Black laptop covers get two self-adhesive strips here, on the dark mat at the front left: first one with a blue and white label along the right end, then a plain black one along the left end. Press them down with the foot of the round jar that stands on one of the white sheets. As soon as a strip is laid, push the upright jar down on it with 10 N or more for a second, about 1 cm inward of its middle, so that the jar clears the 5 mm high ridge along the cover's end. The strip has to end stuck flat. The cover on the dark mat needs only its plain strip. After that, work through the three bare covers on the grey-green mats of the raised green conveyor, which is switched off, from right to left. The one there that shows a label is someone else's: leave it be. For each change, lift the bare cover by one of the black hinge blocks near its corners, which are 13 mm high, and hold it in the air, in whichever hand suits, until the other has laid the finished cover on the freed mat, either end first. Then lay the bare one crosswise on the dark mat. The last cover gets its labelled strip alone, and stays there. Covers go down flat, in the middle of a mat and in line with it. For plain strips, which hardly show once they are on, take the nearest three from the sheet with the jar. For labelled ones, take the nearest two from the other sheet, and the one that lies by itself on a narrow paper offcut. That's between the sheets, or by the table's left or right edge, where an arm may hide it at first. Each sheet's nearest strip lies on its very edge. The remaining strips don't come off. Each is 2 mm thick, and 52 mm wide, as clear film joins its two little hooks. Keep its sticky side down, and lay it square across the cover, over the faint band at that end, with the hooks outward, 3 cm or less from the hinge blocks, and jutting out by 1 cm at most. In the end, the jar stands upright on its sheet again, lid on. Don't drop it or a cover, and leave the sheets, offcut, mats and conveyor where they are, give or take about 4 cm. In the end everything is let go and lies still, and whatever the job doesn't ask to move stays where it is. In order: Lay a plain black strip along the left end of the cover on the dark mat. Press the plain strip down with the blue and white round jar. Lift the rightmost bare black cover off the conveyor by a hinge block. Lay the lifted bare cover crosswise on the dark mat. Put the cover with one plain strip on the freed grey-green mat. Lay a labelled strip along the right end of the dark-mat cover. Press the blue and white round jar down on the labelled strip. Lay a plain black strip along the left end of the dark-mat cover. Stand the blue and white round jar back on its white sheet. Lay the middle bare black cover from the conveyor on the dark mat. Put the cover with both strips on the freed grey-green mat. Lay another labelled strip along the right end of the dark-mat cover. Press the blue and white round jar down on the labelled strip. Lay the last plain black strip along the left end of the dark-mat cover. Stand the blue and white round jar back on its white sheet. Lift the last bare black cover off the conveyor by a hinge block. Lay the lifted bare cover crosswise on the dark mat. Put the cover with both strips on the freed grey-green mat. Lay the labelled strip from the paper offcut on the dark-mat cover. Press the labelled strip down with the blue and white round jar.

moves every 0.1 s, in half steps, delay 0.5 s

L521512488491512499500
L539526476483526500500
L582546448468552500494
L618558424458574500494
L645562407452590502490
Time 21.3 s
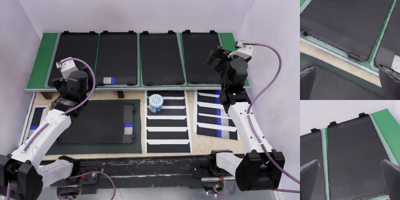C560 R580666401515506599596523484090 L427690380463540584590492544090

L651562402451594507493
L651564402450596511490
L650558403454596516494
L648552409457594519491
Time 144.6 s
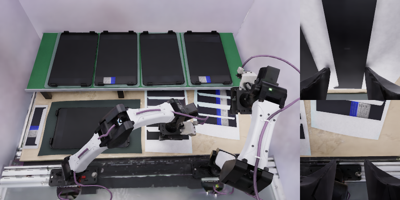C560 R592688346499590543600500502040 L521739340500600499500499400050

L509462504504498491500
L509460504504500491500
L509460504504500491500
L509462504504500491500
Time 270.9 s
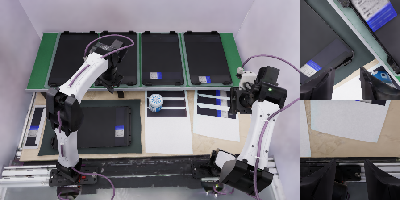C560 R592688346499590543600500502041 L457704384481597517551495586037

L461500507502476487500
L489500505503490490500
L502500504501496491500
L500500503502498494500
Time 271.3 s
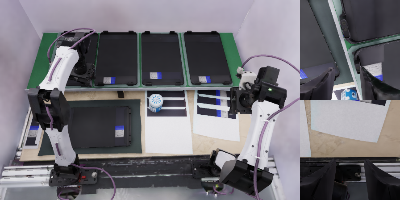C560 R592688346499590543600500502041 L431703391485598511510490599037

L500500503502498494500
L498500503502498494500
hold
hold
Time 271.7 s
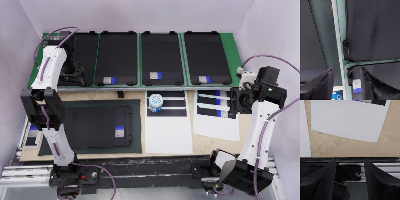C560 R592688346499590543600500502041 L426703391487599510500490599037

hold
hold
L498502496
L500502497
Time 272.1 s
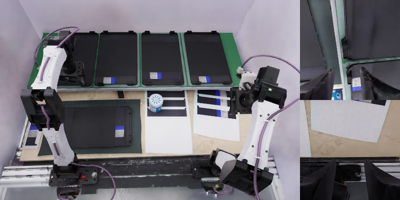C560 R592688346499590543600500502041 L426703392489599511500489599037

L500508497497500500500
L501512496
L499524494492500501500
L499536494487500501500
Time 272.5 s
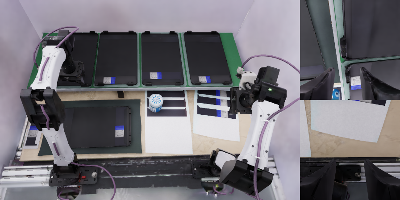C560 R592688346499590543600500502041 L426703392490599512499488599037

L499544494486500500500
L499550494483500500500
L500544493486500500500
L499540492487500501500
L499532492490500500500
L499526492490500500500
L499520492493500500500
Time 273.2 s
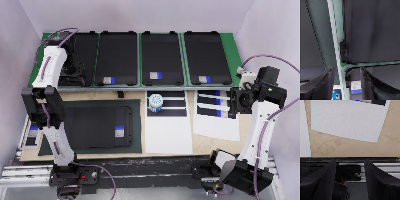C560 R592688346499590543600500502041 L426707393491599507499493600037

L499518492493500500500
L499512492
L499512492
L501512491
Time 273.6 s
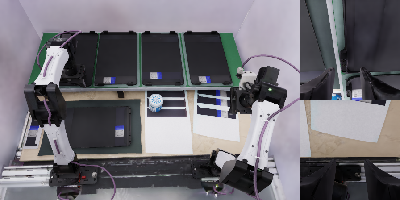C560 R592688346499590543600500502041 L426710393491599504499496600037

L501512491
L501512491
L500510493
L500506493
L501500496
hold
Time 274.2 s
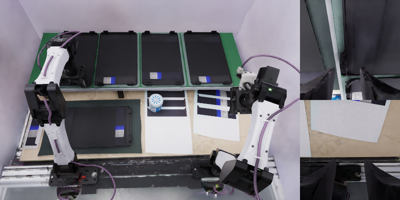C560 R592688346499590543600500502041 L426711393491600503499497600037

hold
hold
hold
hold
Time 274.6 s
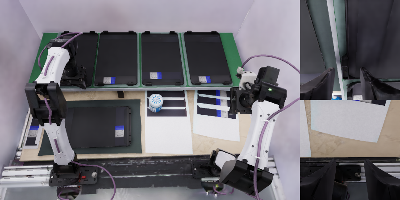C560 R592688346499590543600500502041 L426713392491600501499499600037

L500496500502500501470
L500496500500500500470
L500496500500500500473
L500496500502500501491
L499496502502500501492
L499496502502500501492
hold
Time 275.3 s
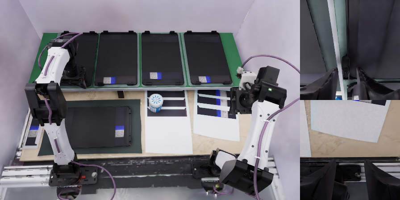C560 R592688346499590543600500502041 L426713392491600501499499600010

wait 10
L499496502
L499494502503500502492
L499492502508500503492
L499488502511500505492
L498482499513500507492
L496476502517498507492
L497460498514498508492
L500448493511498505492
L503428502512500504492
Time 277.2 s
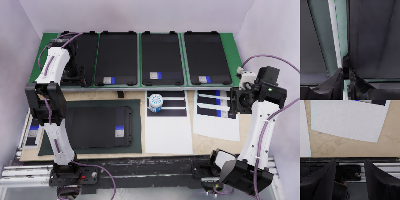C560 R592688346499590543600500502041 L426713392491600501499499600010

L506412509512500504492
L506410526518500503492
L505426531519500501492
L507462522512500501492
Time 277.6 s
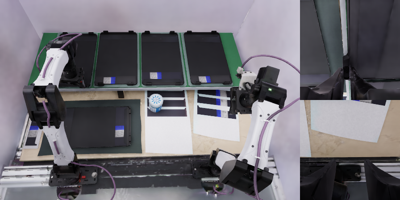C560 R592688346499590543600500502041 L425710389488599502499498600010

L508488513
L508500513
L507500517
L507500522507500500492
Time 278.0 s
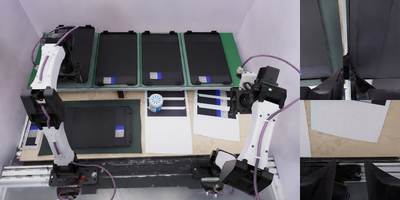C560 R592688346499590543600500502041 L424698390487599508499492600010

L507500525507500500492
L507500525507500500492
L507500522507500500492
L503502517506500502492
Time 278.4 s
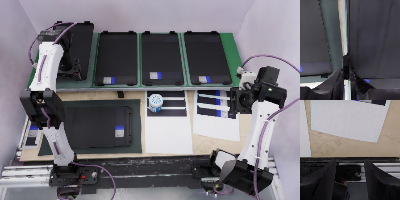C560 R592688346499590543600500502041 L424696389487599507499493600010

L499500512
L497500508
L498502503
hold
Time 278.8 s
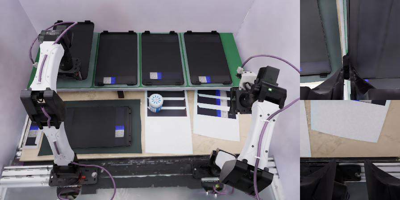C560 R592688346499590543600500502041 L425696390487599508499492600010

hold
hold
hold
hold
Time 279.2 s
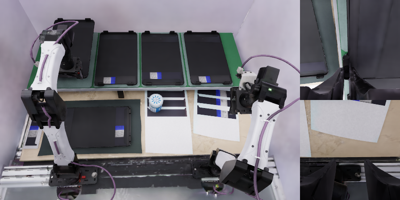C560 R592688346499590543600500502041 L425696392486599510498489599010

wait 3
L500502497
L508502489500514500492
L516502482500528500492
L533500460502554501492
L552484441507578500492
L565468423511592498492
L569460417513598495492
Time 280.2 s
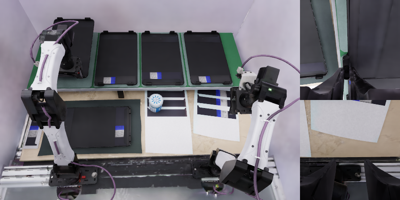C560 R592688346499590543600500502041 L425696392486598511498489599010

L572464416512596494492
L572478413507596493492
L573486412503596492492
L573488412503596492492
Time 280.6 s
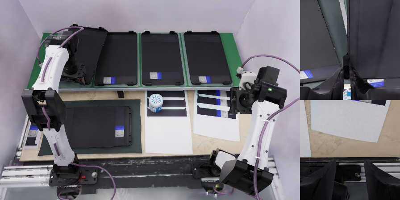C560 R592688346499590543600500502041 L430701384487599508525495597010

L573486412504594491492
L574486410503592490492
R480496493497508500500 L574486410503592490492
R463494486496516502500 L576488411501590488492
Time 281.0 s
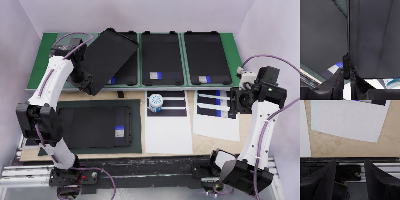C560 R592688346499590543600500502041 L439698372492599515560493580010

R429488479498526503500 L571496418501576488492
R406480470500534503500 L566502424498564489492
R389476470503526502500 L551514438497544490492
R385476475503516502500 L543526450494528491492
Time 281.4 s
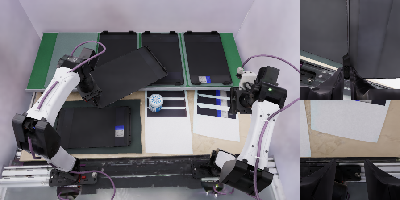C560 R592688346499590543600500502041 L448698358497599516588495547010

R401490484503508502500 L531528463493516493492
R414504490500504500500 L526524474496508492492
R435524498500510500500 L522510483499504492492
R445534505500514497500 L519504491500502490492
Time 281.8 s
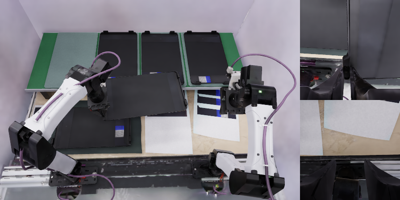C560 R579687344499591542600500502041 L457698347502599516599496512010

R461534509501516498500 L516496492500500490492
R472530512502516497500 L513496492498500489492
R487520515504514498500 L513496489498500489492
R495512511504510498500 L511496488497500490492
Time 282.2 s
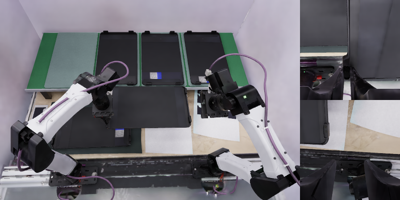C560 R561685341494591542600502509041 L460703342501599513600498502010

R503508510504508498500 L511494488497500490492
R504508508502506497500 L511494491497500490492
R505508506502504497500 L510496493497502493492
R505508506502504497500 L506498495
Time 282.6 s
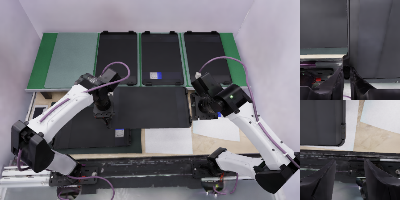C560 R554690340496591540600502506041 L461704342502599514600498502010

R505506503
R502502504
hold
hold
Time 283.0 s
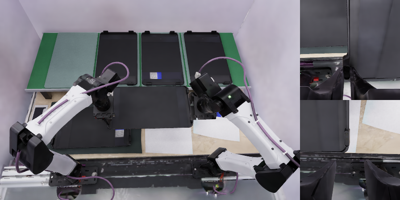C560 R553690341496591541600503504041 L462703341505599514600495502010

hold
hold
hold
R497506500
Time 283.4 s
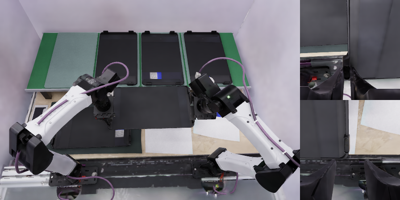C560 R553691341498591542600501502041 L462703341506599513600493502010

R496512502499500502500
R494524505498500506500
R490530510499500509500
R489532512497500510500
R487526511501498513500
R489520509502496511500
R489516505503494510500
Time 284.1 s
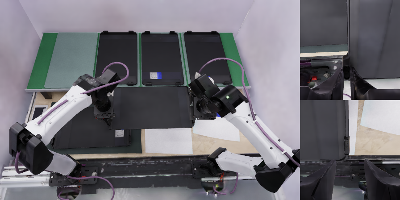C560 R553692342498591542600501502041 L463703341506599513600493502010

R492512504501496508500
R493514503501496508500
R494514501501496506500
R494514501501496506500
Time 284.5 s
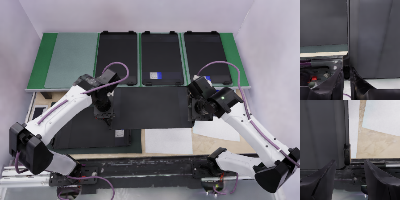C560 R553699343497591540600503501041 L463703341506599513600493502010

R496514499501496506460
R498516499499496504460
R500516497499496502474
R502514497499496502491
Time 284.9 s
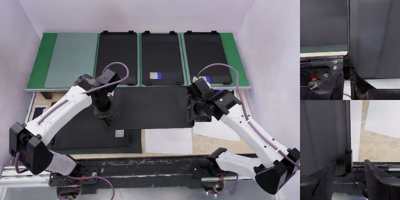C560 R552701343496591541600504501041 L462703341506599513600494502010

R502510497499496502491
R502508497499496502491
R502504497
R502502497
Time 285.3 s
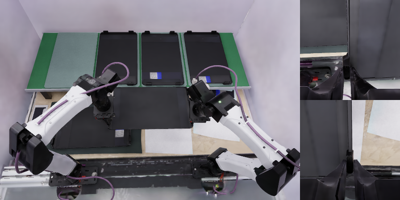C560 R551704344494591541600506501010 L462703341505599514600495502010

R502502497
R502500497
R502500497
R502500497
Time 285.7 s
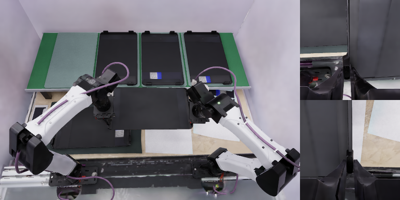C560 R551706344494591541600506501010 L462703341505599513600495502010

R502500497
hold
hold
hold
hold
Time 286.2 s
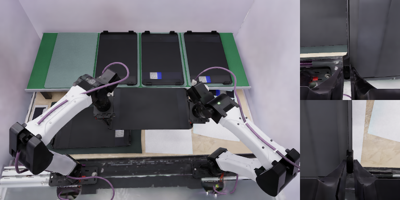C560 R551706344494591541600506502010 L462703341505599513600494502011

hold
L499500502500498500527
L499500502500498500527
L498500503500498500524
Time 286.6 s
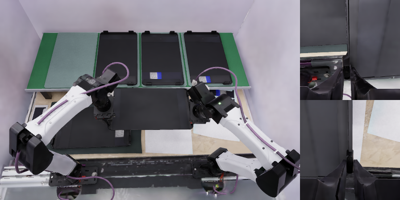C560 R552706343493591541600506502010 L462703340506599513600494502011

R494494505 L488502503501498506500
R490490510505504506491 L485502504501498508500
R489490512505506506491 L486502502501498508500
R489490512505504506491 L487502501501498508500
R489490512505504506491 L487502501500498507500
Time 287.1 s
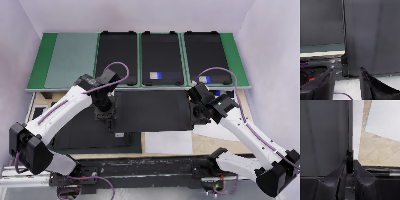C560 R553707342495592539600504505010 L464703340510599512599490501036

R490490510507504505491 L490502500
R490492510507504505491 L492498497
R493492510508502503491 L497494498
R497494508506500502491 L498482499
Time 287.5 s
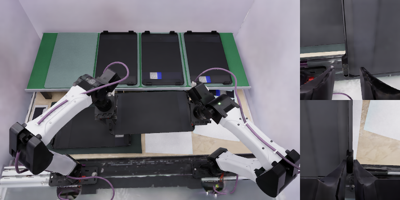C560 R553707342495592539600504504010 L464703341509599512600491502036

R498494506507500500491 L500470500
R512494501504492498491 L502450501
R524494497504486498491 L500436497
R561490494501474498491 L479442495499504502500
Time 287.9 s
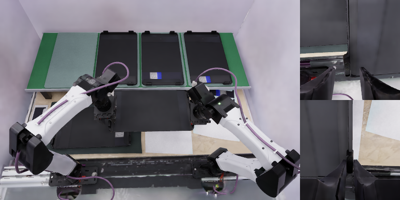C560 R552707343494591540600506502010 L463703340507599512600493502036

R591488489500462500491 L458458490499508504500
R625488493500468500491 L414506493504514508500
R637490490498470499491 L386536502514520505500
R623498487493482500491 L357568511518522506493
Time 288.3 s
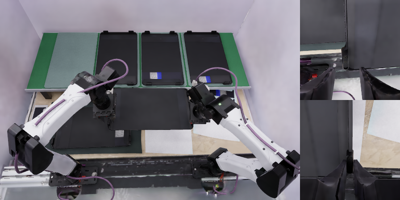C560 R552706343493590542600506503010 L463698341508599514600492502036

R601496489490494503491 L351584524520524507493
R549494493493490507491 L350590535518524506494
R512498494492486511491 L350592538518526506500
R484504491493482513491 L349590522518526506500
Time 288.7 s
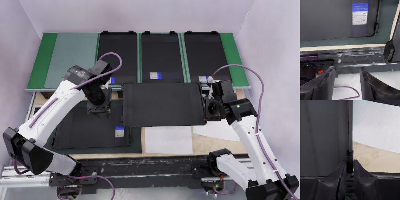C560 R573701347494587549600505502010 L453693341506598516600493501036

R477506488492484514491 L349586508520528507500
R478508487492488514491 L361584482518520506500
R479508485492490514491 L371584464515512503500
R479508485492492514491 L409570462510508500500
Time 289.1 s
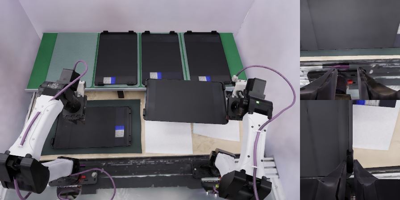C560 R589700347501587549600501495010 L427706341501598520600499502030

R479508485491492513491 L439556469508504499500
R479508488492492511491 L473534493510510497500
R484506491493494510491 L494524505508512496500
R491502496498496506491 L503516512506510495500
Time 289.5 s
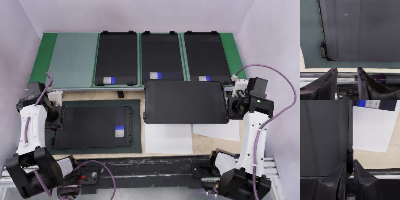C560 R589699347499587549600502499010 L402720335497598522600502505030

R494500498 L508516513506508495500
L510516510506506492500
L510516510506506492500
L510512507503506492500
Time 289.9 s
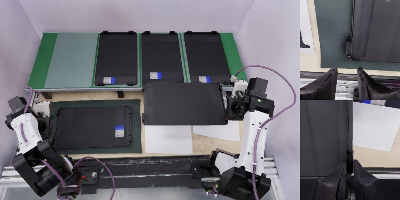C560 R587700346494589546600505502010 L394725330495597523600503508030

L507508505
L502502504
hold
hold
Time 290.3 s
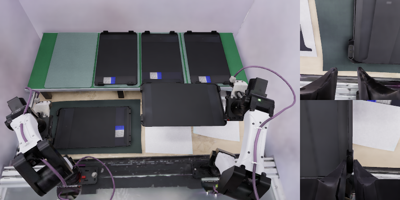C560 R586701345491589545600508503010 L394726330496597524600503505030

hold
hold
hold
hold
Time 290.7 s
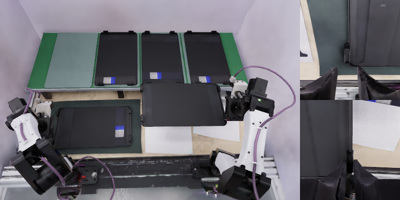C560 R586701345491589545600508503010 L395727331499597526600500503030

hold
hold
L500504497
L498508499
